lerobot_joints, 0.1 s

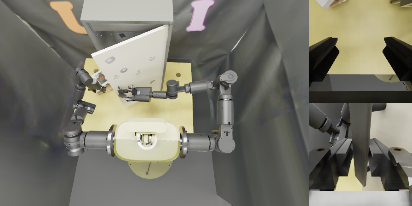R joints 10 88 -6 -99 41 15 60, 304 186 521, 11 96 -26, 99 -11 0, 20. L joints -128 -75 114 -117 -42 139 -47, 400 417 304, 3 0 -100, 0 -100 0, 61. Camera -47 -27 1421, 31 -1 -95, 2 -100 1
{"right_j1.pos": 9.8, "right_j2.pos": 88.3, "right_j3.pos": -5.9, "right_j4.pos": -99.5, "right_j5.pos": 41.2, "right_j6.pos": 15.2, "right_j7.pos": 60.0, "right_grip.pos": 26, "left_j1.pos": -127.7, "left_j2.pos": -74.6, "left_j3.pos": 114.3, "left_j4.pos": -117.5, "left_j5.pos": -41.9, "left_j6.pos": 139.1, "left_j7.pos": -46.5, "left_grip.pos": 78}

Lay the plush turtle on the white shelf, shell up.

{"right_j1.pos": 8.4, "right_j2.pos": 89.3, "right_j3.pos": -4.5, "right_j4.pos": -98.7, "right_j5.pos": 40.1, "right_j6.pos": 18.2, "right_j7.pos": 60.4, "right_grip.pos": 21, "left_j1.pos": -127.7, "left_j2.pos": -74.6, "left_j3.pos": 114.3, "left_j4.pos": -117.5, "left_j5.pos": -41.9, "left_j6.pos": 139.1, "left_j7.pos": -46.5, "left_grip.pos": 80}
